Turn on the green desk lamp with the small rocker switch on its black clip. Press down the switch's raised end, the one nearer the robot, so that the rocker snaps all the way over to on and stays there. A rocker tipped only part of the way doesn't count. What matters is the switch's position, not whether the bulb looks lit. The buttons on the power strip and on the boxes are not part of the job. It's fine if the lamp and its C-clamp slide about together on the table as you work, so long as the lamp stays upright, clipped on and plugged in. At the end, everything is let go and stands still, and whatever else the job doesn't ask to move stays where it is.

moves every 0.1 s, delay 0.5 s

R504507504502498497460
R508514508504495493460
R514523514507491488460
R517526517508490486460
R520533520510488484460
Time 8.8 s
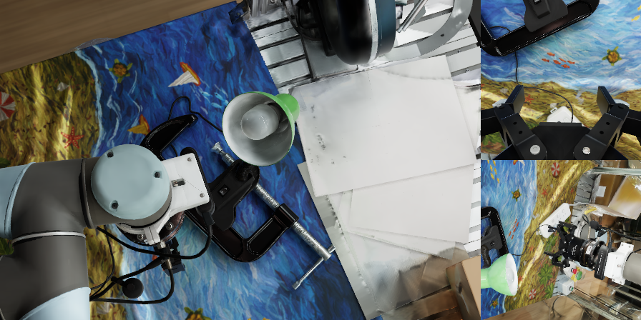C576 R470807300499600502463498593086

R521534521511488482460
R522536521511487481462
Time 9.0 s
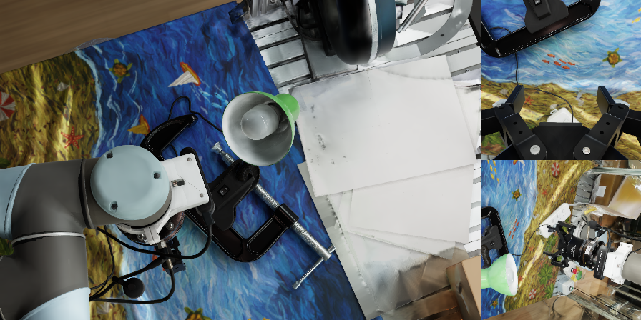C576 R470809301501600504461497592079

R522535521511487482477
R520533519510488484492
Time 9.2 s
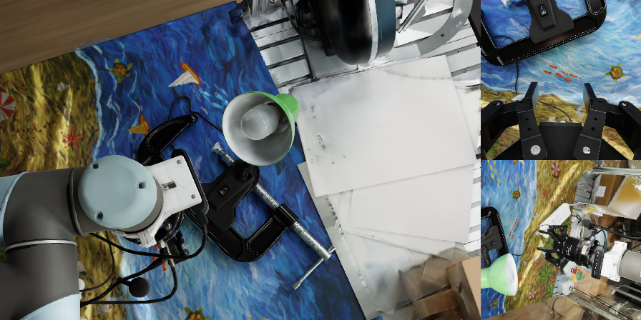C576 R473813304508599508456496590051

R518530517509489485500
R513523513507492488500
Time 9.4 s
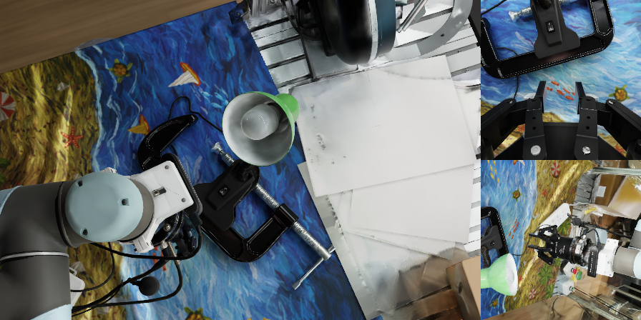C576 R477820308517597516449495586030

R510519510505493491500
R506509505503497496500
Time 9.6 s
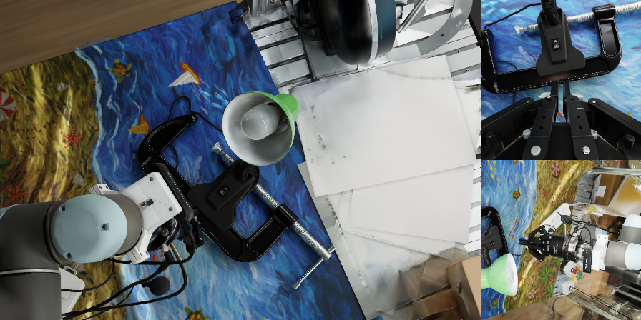C576 R481826312527593524441496581004

R503504502
hold
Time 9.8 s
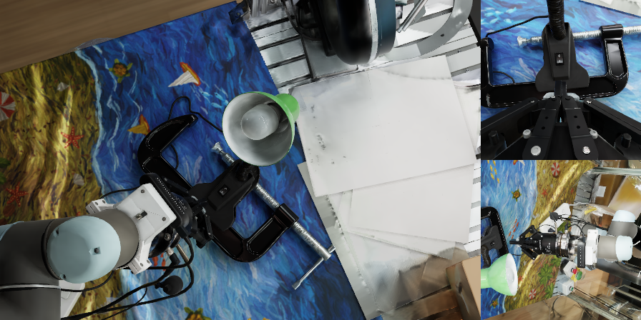C576 R484832315534588533435497576000

hold
R506499504
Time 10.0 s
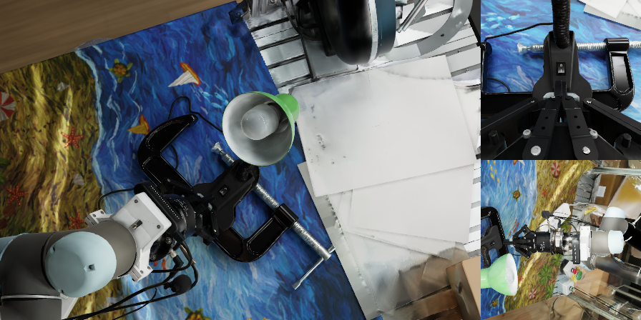C576 R487836318539584538431499572000

R511500509
R514502512
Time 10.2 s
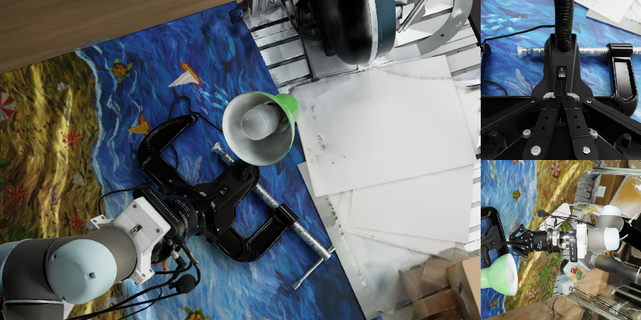C576 R488838319540582541429499571000

R513503512
R509505508
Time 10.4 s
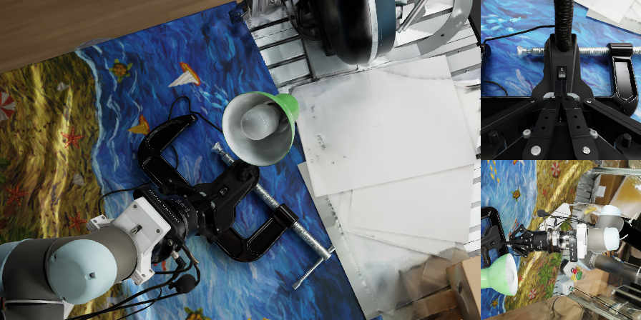C576 R488838319540582541430499571000

R505507504
R500507500
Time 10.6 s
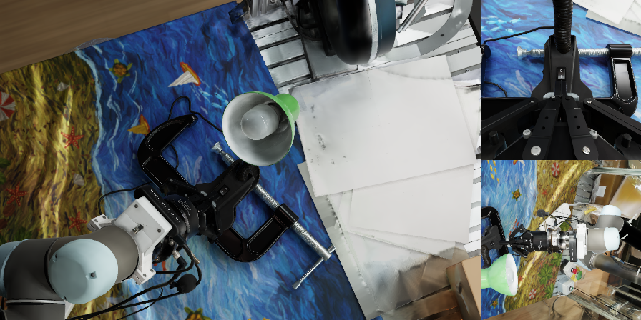C576 R489838319540582541430499571000

R498506498
R496504497
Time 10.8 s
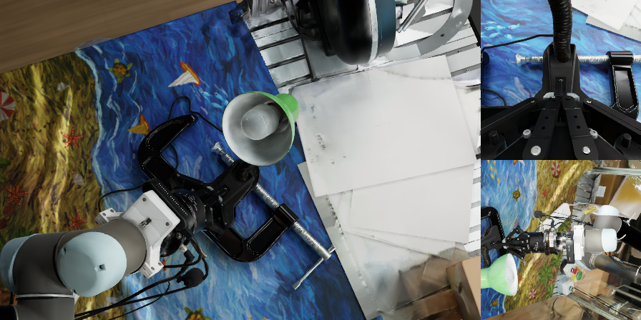C576 R491839322540582541430499571000

R495503495
R496501497
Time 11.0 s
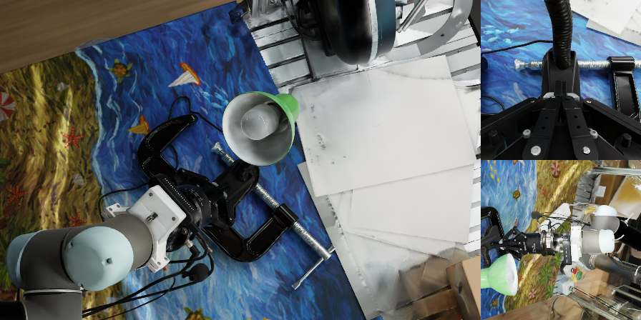C576 R493839323540582541430499571000

R498501498
hold
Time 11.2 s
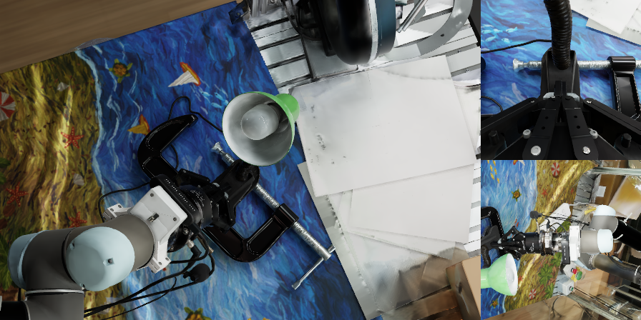C576 R493841323540582541430499571000

hold
R498493499
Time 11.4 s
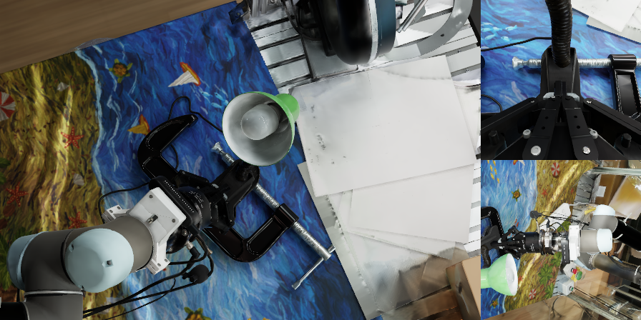C576 R492841322540582541430499571000

R497487498
R492475492500500499540
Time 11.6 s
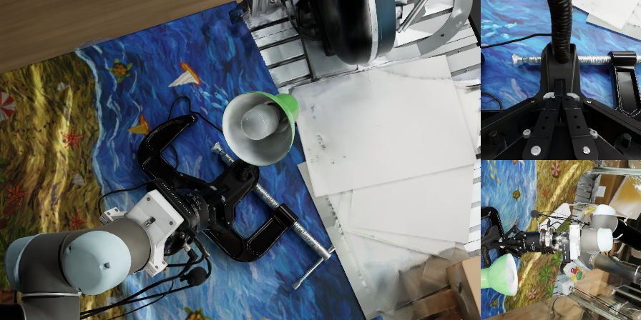C576 R492841322540582541430499571000

R488469488500500499540
R483463483500500499540
R482463482500500500540
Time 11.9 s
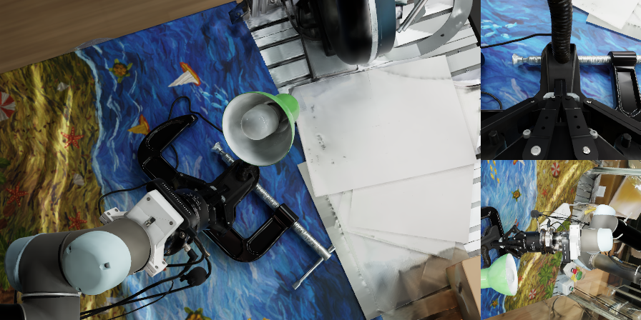C576 R492841322540582541430499571000

R483464482500500500540
R485468484500500500540
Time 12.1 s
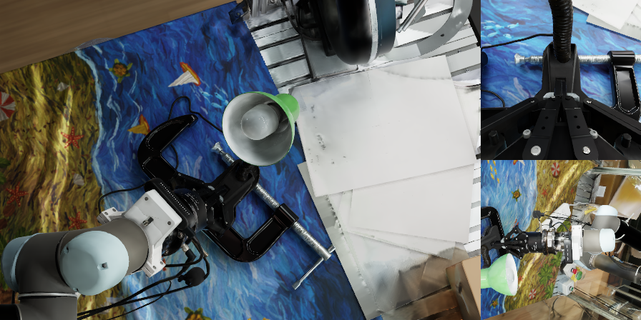C576 R491839321540582541430499571000

R488477488500500500539
R492483491500500499527
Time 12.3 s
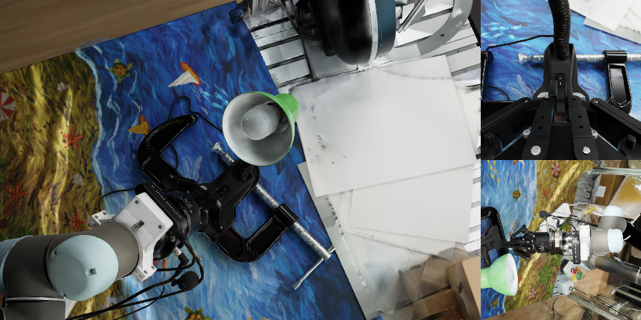C576 R488833319541582541430500571018

R496492496500500499515
R499496498
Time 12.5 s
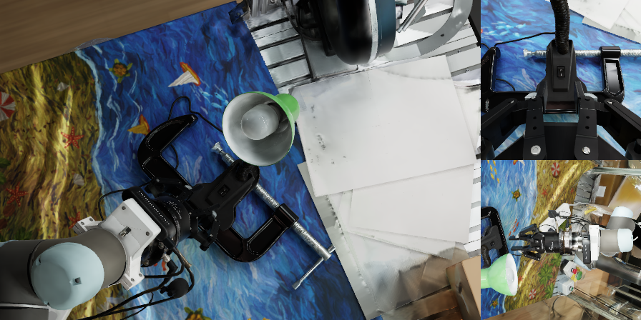C576 R485826315540582541430499571041

hold
hold
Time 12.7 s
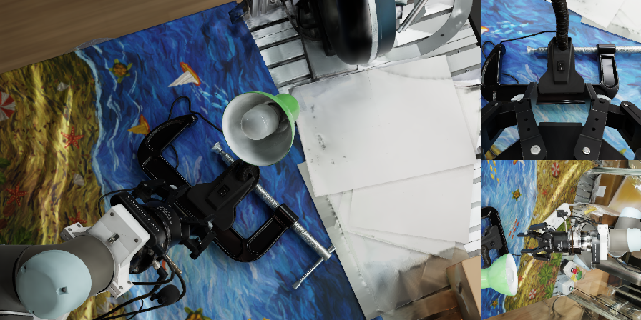C576 R482821313540582541430499571065

hold
hold
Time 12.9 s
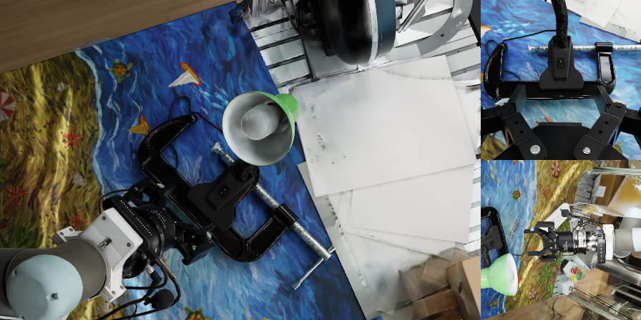C576 R481819311541582541430500571085

hold
hold
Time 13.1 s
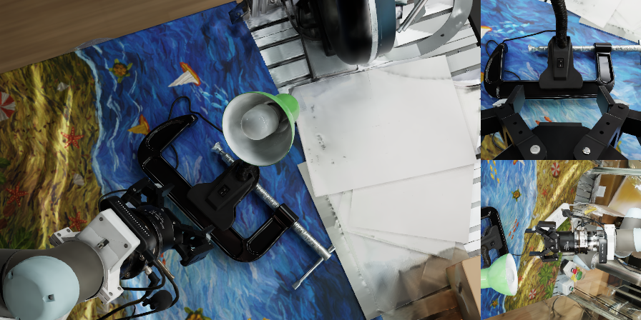C576 R481818311541582540430500571086

hold
hold
